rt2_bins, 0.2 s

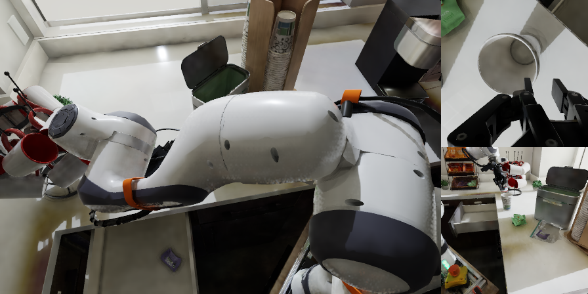R 568 67 158, -1 -29 -96, 8 95 -29, 29. Camera 183 229 789, 36 -47 -81, -81 -59 -1

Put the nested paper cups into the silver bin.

0 128 128 128 126 128 129 170
